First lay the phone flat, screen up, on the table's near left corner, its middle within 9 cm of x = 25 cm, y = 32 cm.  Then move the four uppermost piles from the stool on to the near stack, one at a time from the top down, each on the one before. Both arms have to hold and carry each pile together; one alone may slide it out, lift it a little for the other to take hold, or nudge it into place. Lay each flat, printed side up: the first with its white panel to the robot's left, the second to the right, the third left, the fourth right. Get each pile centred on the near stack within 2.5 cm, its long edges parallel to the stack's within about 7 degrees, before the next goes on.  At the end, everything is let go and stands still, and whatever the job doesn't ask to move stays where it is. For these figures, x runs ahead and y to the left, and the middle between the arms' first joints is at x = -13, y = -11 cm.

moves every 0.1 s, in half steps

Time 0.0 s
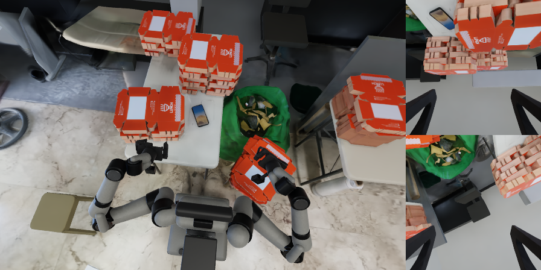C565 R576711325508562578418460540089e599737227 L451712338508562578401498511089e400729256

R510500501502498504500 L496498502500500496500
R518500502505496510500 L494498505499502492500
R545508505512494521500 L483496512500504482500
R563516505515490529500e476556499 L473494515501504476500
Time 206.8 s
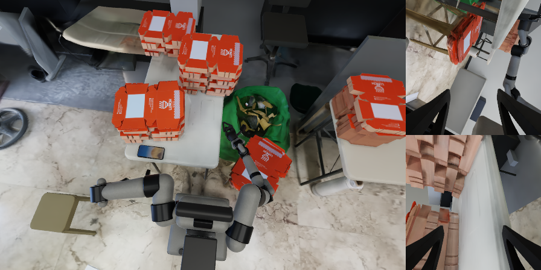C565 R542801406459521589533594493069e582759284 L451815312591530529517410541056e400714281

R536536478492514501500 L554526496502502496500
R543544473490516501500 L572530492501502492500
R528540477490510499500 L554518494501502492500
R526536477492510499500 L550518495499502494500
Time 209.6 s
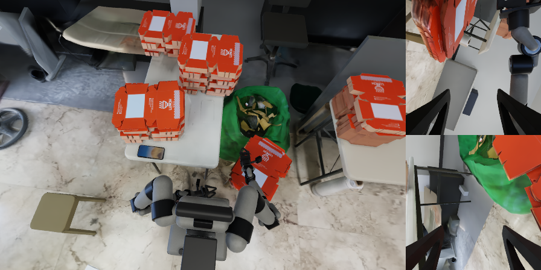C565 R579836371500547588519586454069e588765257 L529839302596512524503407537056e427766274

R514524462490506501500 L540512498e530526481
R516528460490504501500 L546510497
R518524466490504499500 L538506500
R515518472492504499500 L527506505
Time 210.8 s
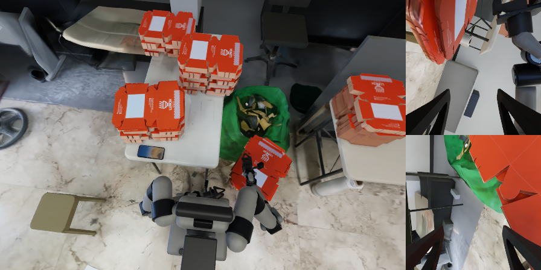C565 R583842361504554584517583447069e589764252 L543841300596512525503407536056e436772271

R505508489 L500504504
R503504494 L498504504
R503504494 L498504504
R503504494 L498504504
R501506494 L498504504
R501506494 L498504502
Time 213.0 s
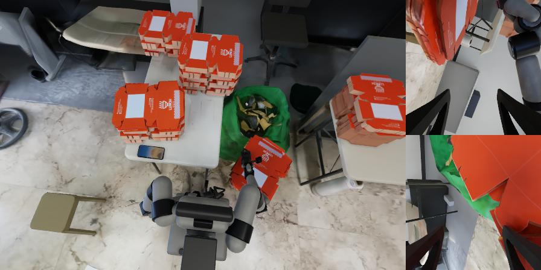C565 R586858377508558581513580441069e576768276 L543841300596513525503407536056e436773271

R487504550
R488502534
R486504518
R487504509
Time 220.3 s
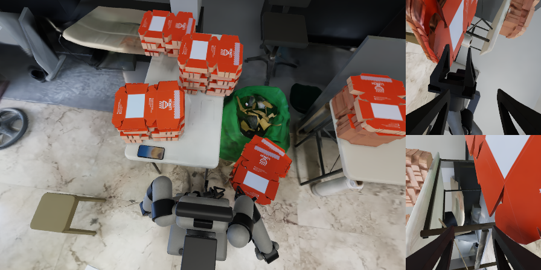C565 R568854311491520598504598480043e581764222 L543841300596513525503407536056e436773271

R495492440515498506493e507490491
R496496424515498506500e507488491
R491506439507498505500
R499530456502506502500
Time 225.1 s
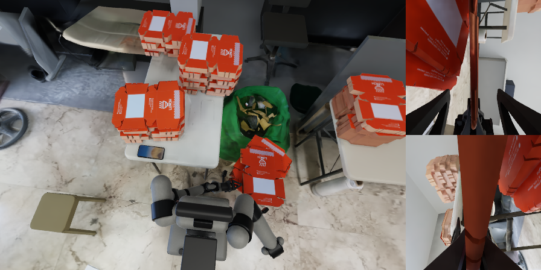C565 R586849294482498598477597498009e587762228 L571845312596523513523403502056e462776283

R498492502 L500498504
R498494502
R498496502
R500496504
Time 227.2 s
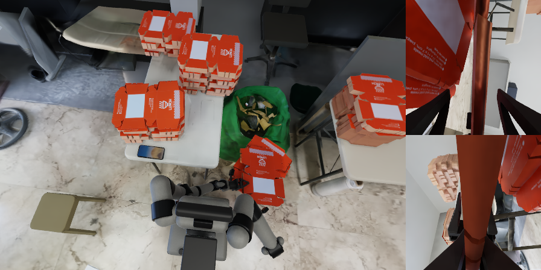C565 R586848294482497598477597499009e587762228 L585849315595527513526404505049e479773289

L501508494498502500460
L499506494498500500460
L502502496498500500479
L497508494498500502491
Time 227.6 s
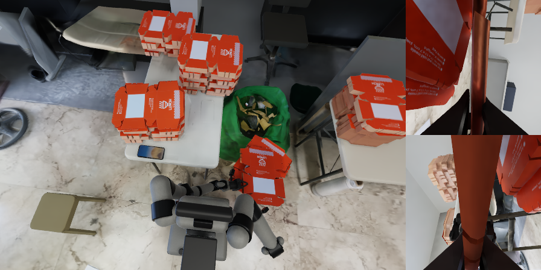C565 R586848294482497598477597499010e587762228 L585849315596525512525403505010e480773289

L495508494498500502491
L495508492496500502491
L495508492
L498506496
L496506496
R500494502500498500491 L492498501502500500491
R501490508504496498491 L490488505504498498491
R504472522509488491491 L482464516511494491491
R512456535515482486491 L477440525519490486491
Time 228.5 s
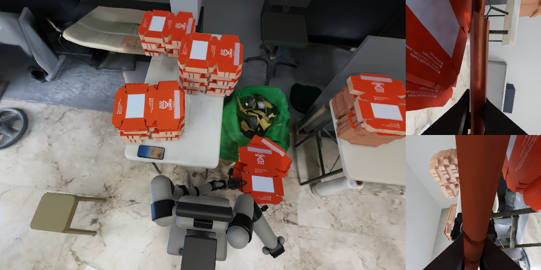C565 R584845297476493597478597502010e589760229 L582845318596522517522403502010e474774287

R526430552516474484491 L477412533522486483491
R537412558516470484491 L479396530523484485491
R541404558516468484491 L477388525519482488491
R539402558517468486491 L474392517517482492491e443510456
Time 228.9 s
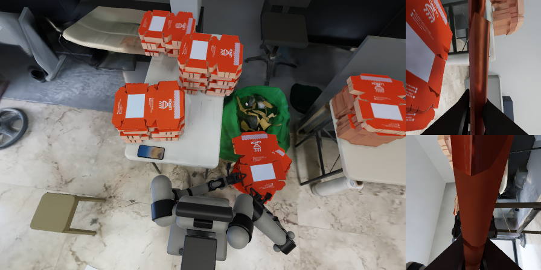C565 R584827307454482587481598510010e598752234 L578824327594512533516402490010e461776281

R529406561515470488492 L465398512515482494491e447508454
R522406568515470486492 L461400512513480495491
R508406578517474486492 L452404517513482495491
R501408582519476486492e523466530 L448406518516484496491
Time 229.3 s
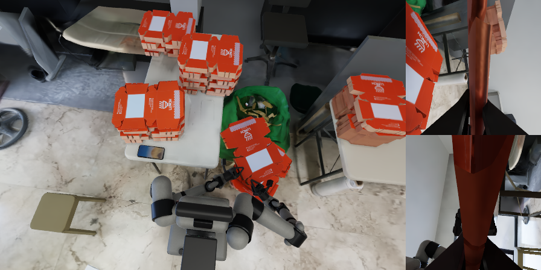C565 R579809316433475570479597515009e606742241 L569804334587506549516403484010e451777275

R491412583519478488492e515478523 L439412517516486498491
R483416580517482490492 L437416513516488498491
R476418579517486490492 L435422509514492500491
R473414583521488490492 L435420511516492500491
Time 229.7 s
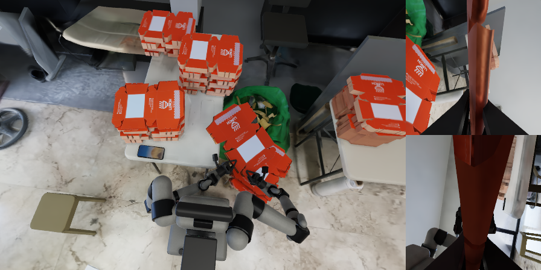C565 R568794327421470554477595520009e608739245 L555787341580502560519404477010e440773275

R467414588521490490492 L431422514516494498491e444480486
R463416587519494490492 L429428516514492498491e444478486
R468434578513498493492 L439448509510494497491
R475450569507502493492e492518521 L450466503506496497491
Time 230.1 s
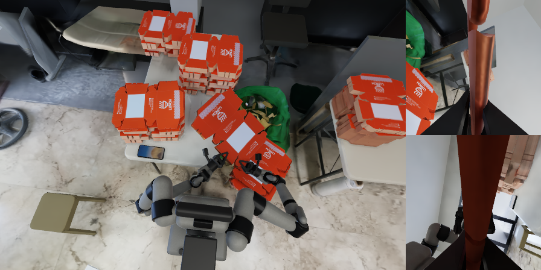C565 R556781337414469541478594525009e608740250 L540773348574495567520406472010e431769274

R477452567507502493492 L454470505504496498491
R496462555508506495492 L475478497
R492466559507506493492 L474484499503498494491
R479470565503504492492 L460488504501494492491
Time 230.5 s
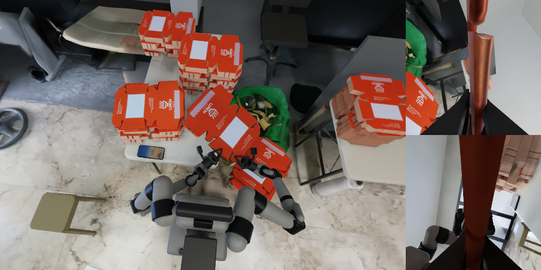C565 R548776343412471537479595524009e606743254 L531769352569493572520406472010e425766274

R468462572505502491492 L449482510501492490491e464472498
R488468558505506493492 L472486501501498494491e473474509
R488470560505506493492 L474486503501496494491
R477468567501504492492 L463486510501490490491
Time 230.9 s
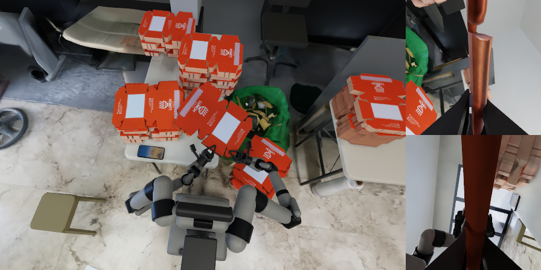C565 R540772349409476533483596523009e604745259 L522767356562491578517405475010e421762274

R464462578503504492492 L452482519502486486491
R484470560504506496492 L475486507503492490491
R484470558504506496492 L477482507501492492491e489486507
R475466565501504494492 L465478514501486490491e487486509
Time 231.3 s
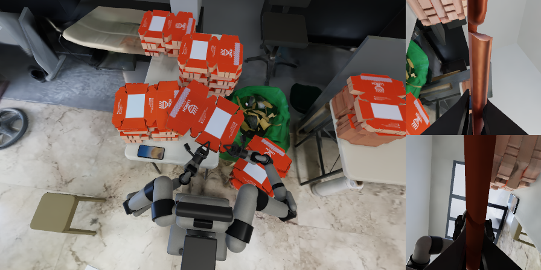C565 R533770355407480530486597521009e601747266 L514766360554488583514404477010e419761273

R464454576505502493492 L456470523505482487491
R482460558506504497492 L477472515507490491491
R480462557506504497492 L478472517505490491491
R470464560502504496492 L466472524503484490491e501498508
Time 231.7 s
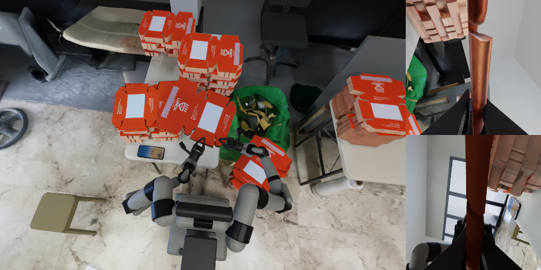C565 R526765363405484527489597521009e598748275 L506762365544484589511403477010e418761273

R461452567503502494492 L459464529505480487491e503500510
R461448567505502493492 L457458531509478487491
R459450563505500493492e466496558 L455458531509476487491
R462456554e467498552 L459462527507478489491
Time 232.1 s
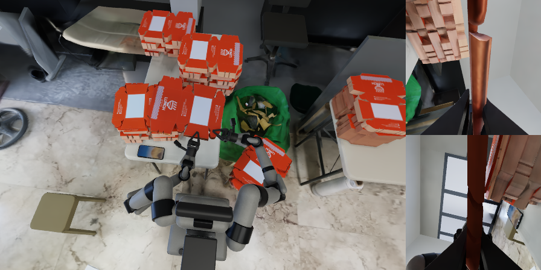C565 R516757374404489525494597523009e592746287 L496756372526480594507403477010e420762275

R457462545502498496492 L454464523505476487491e509504513
R450460542501496494492 L446464522505472487491e512504515
R458462535501496494491 L454464519507476489491
R455466531500496496491 L452466517507478489491
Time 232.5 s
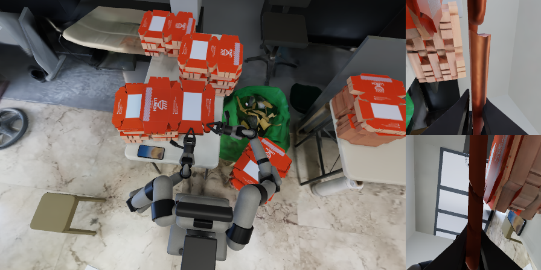C565 R508752381402493521498597523010e586743296 L488752376509478597503403478010e422763276

R445470528498496496491 L439468517505474489491
R444472524500496496491 L437470515503474490491e498492520
R443472526498498496491 L438472519501476492491e490484523
R439478533494500497491 L432472524501478494491
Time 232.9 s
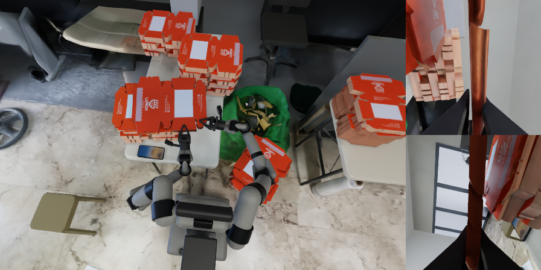C565 R496748385402497518501598521010e579740303 L476749380492480598500402480010e422763279

R431478534494502497491 L424472526501476492491
R454482523 L449476516502484496491
R458484525496502500491 L452478519500486496491e482476522
R447488534494504499491 L441482527497486494491e479470524
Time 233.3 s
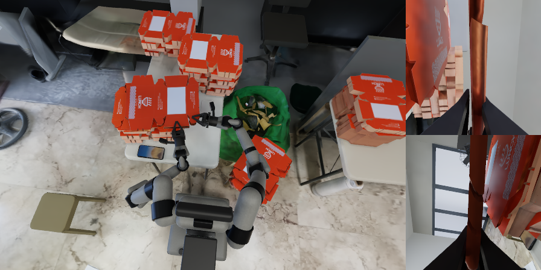C565 R486746390402500519503598518010e572738309 L466748384481485597497401484010e421761281

R432482538492506497491 L425476530499480494491
R454478525496504498491 L448474518504486498491
R461482526498504498491e460492520 L456478519502488498491
R459492529496504496491e454490521 L454486523500488496491e490482517
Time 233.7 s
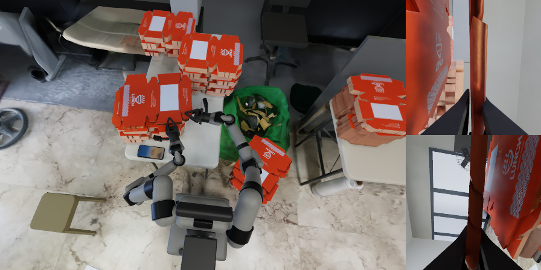C565 R476745395402502520505599515010e563735314 L456746389472489595494401487010e418758284

R455488529496504496491 L450484524502486496491e490480519
R465482526498504496491 L458478521504488500491
R470482521 L464478516504490500491
R478486517498504498491 L471482511504492500491
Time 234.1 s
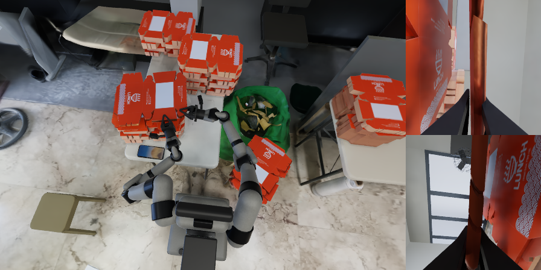C565 R470743398403505522508599513010e556732317 L449746392466492594491401488010e418756286

R490486515501500494491 L485486510508492495491
R500486516505496489491 L495488509509492493491
R504478516507496489491 L497484506513490491491
R501476512505498493491 L496480504511492495491
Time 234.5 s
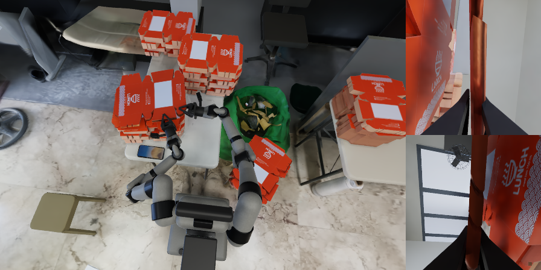C565 R469742401403511520515598516010e553726320 L449746394462492592485402486010e421759287

R507486507504498496491 L500484502510494497491
R508488503504498496491 L502486500510494499491
R512490503504498496491 L504486498510496499491
R508490503 L500486498508496501491
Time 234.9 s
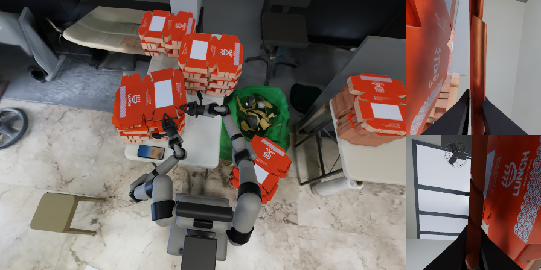C565 R470741401403514518517597519010e553724320 L450745394461491591482403483010e424761288

R506492503 L498486498506498503491
R506496503 L498490498506498503491
R504496504 L496488498506498503491
R504496504 L496488498506498503491
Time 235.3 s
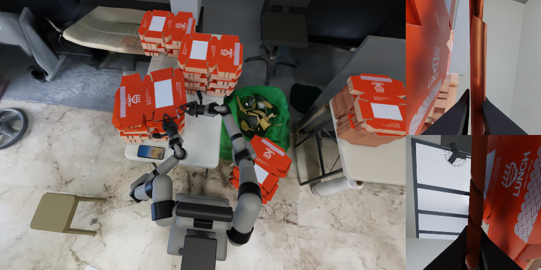C565 R471740401403514518518596519010e553723320 L451745394460490591482403482010e425761288

R504496504 L496486498506498503491
R504498504 L496490498504498504491
R504498504 L496490500504498504491
R504498504 L496488498504498504531
R504498504 L496486498504498504531
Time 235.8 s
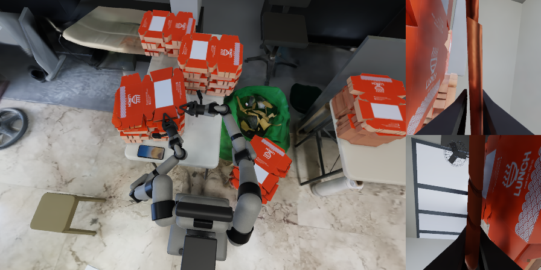C565 R471740401403514518517597519010e553723320 L450744394460488591484403480025e425762287

R504498504 L508488479509496505524
L522496459513494505505
L531506454515494504500
L525506457517494504500
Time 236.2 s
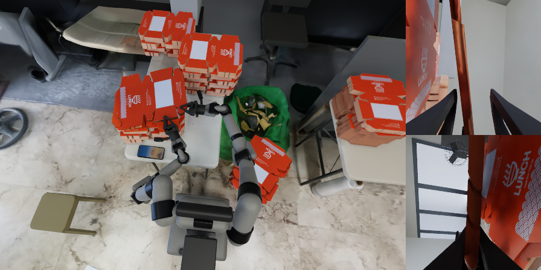C565 R471740401403514517517597519010e553723320 L453742387457476587491405470039e427764285

L522508459519494506500e546548457
L522508457519492506500e553550452
L515508472513494505500
L509504489507498505500
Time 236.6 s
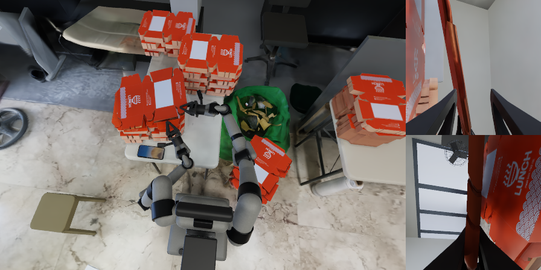C565 R471740401403514518517597519010e553723320 L455742380454464581498409458040e434771278

L509494487511502513500
L510490481516500520500e510516467
L508498477519498524500e512518462
L506502479516498520500
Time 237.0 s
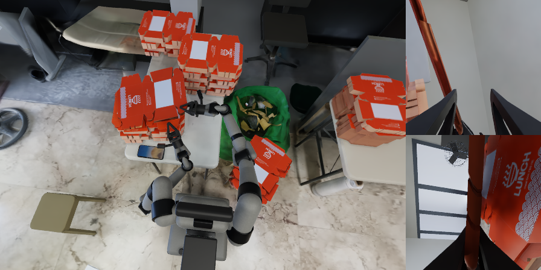C565 R471740401403514518517597519010e553723320 L457739376460447575512416446040e435773273

L505504487509500513500
L503502490509500513500
L503502488512500515500
L502506486510498515500
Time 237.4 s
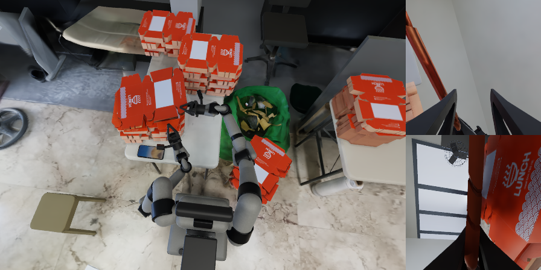C565 R471740401403514518517597519010e553723320 L458739374466436569521423439040e434774271

L503506488507498511500
L501504490507500511500
L501506490507500511500
L501510494503500506500
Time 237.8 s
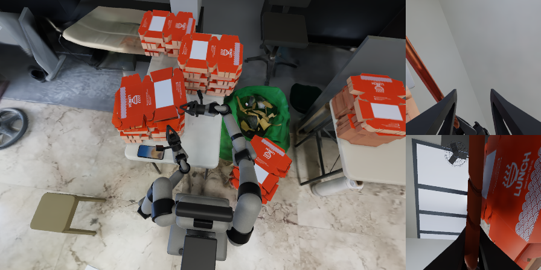C565 R471740401403514518517597519010e553723320 L458739371471430565527429435040e434774269

L502508498
hold
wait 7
R494510499496504502491
R489516495494506505491
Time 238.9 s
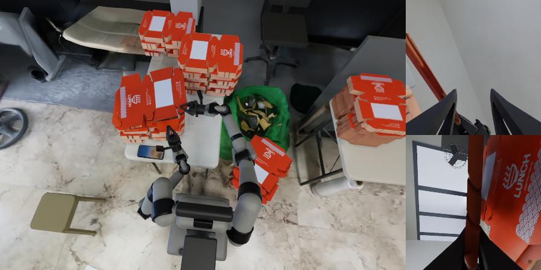C565 R471740401403513520517597518010e553725320 L458740371471430565528429435040e434774268

R480532486487506507491
R474542479483506508491
R469544471481504508491
R466540465479502508491
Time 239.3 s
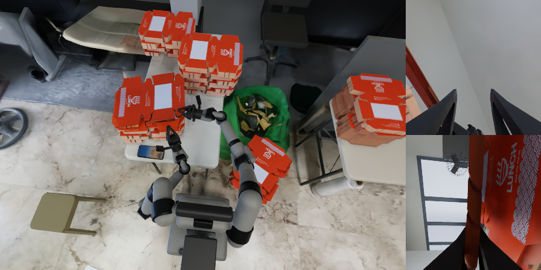C565 R467747399404511526513599506010e554733317 L458740371471430565528429435040e434774268

R472532469483500506491
R477524470486498504491
R483510476495492490517
R486502479499484476518
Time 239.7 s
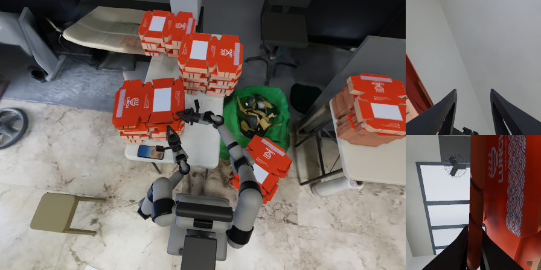C565 R465751397404515525516599499018e554735316 L458740371471430565528429435040e434774268

R484498482502480468530
R482490484503482470517
R482498482502480468516e472416521
R484506480502480468509e464410520
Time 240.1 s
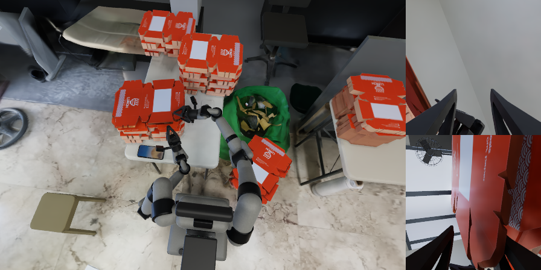C565 R464751395408534517535594503046e550724320 L458740371471430565528429435040e434774268

R484500484503482470510
R486500483503482470506
R492510479502480468505
R497512476502480468500e434430499
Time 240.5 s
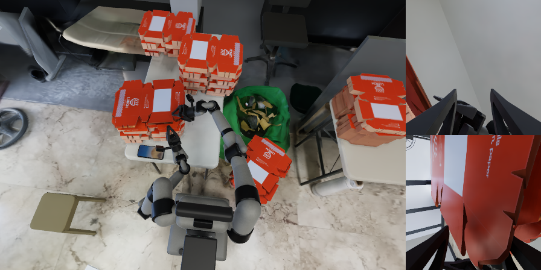C565 R464752393418556508557582510057e541709322 L458740371471430565528429435040e434774268

R525508469502488480500e497440490
R546500463499494494500
R573500470e599482485
R593506488498506500500
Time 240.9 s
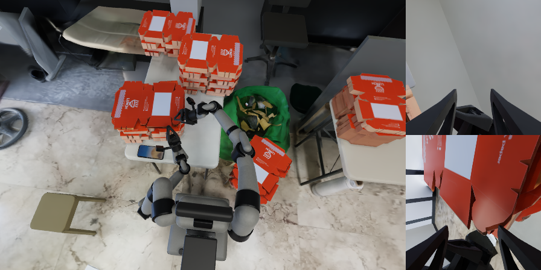C565 R470751387419559504559579514058e548702320 L458740371471430565528429435040e434774268

R573502490
R554510482498500500500
R540510484496498502500
R529514489
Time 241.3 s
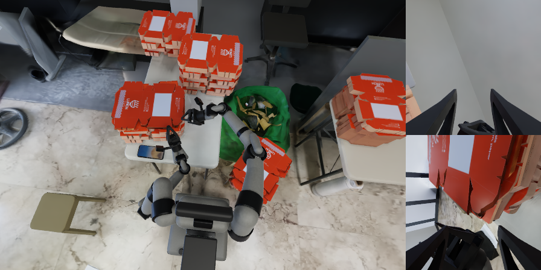C565 R478749385418557506557581514058e559700318 L458740371471430565528429435040e434774268

R531498489497500512500
R532478480497498525500
R533494490496500517500
R526514499496504502500
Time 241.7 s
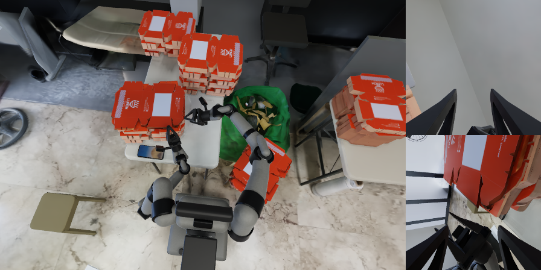C565 R482744384412546505547587515058e566700316 L458740371471430565528429435040e434774268

R511518495
R505518491
R507522493496498496500
R507522493496498496500
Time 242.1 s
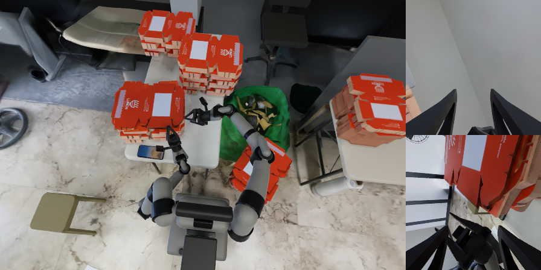C565 R482744384411546506546587515058e566701315 L458740371471430565528429435040e434774268

R508516495
R504512496
R502508498
R502504498
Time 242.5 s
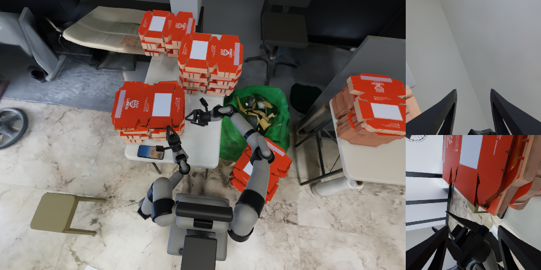C565 R483745383412546505547587514058e566701315 L458740371471430565528429435040e434774268

hold
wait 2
R510500501499500506505 L502498486
R520498502499500510505 L505496473
R519496506501502510500 L506500477
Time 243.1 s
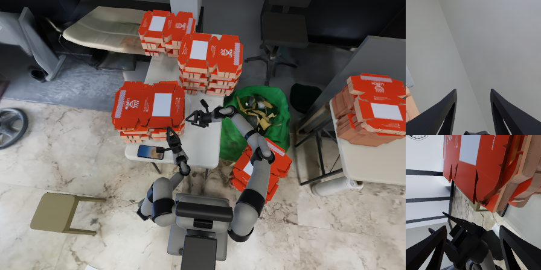C565 R484747382410544504544589513062e567703315 L459739368471429565527429435040e433774267

R519490508501502508514 L502502482500498502523
R515486506501502510514e520524496 L502498480500498502523
R515488504501500512508e520526496 L504498477500500500513
R518500502501500506500 L504500481
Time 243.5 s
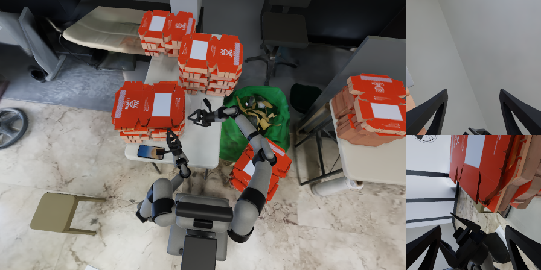C565 R487746383408539504539591514076e570706314 L459739365472429565527429435062e432774264

R514498502501502506500 L502500484
R509490505501502506500 L501500490
R511490505501502506505 L501500490500498500519
R509488505503502506505 L503500488500498500519
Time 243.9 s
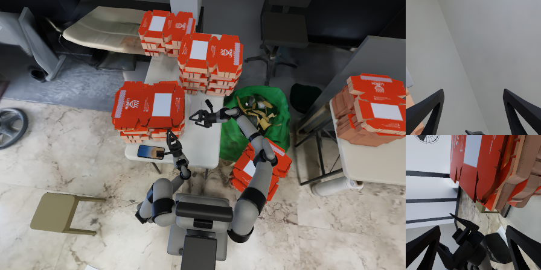C565 R489746383407537504537592513079e572707314 L460738363471429564527430434075e432773263

R513490505503502508500e512518497 L502500486500498500510
R509490505503500506500e510518499 L501500490
R506496503 L499500494
R502496502
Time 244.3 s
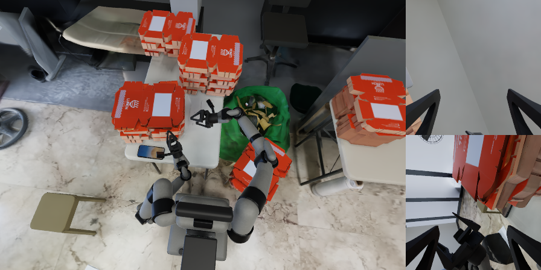C565 R490746383406535504535593514080e573709314 L460738361471429564528430435080e432773262

R500492504
R500492504
R501492506
R500494504
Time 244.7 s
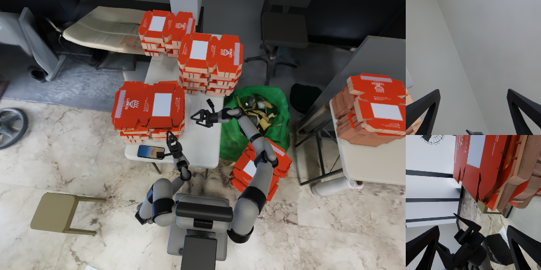C565 R490745383406534505535593514080e573709314 L460738361471429564528430435080e432773262

hold
hold
hold
hold
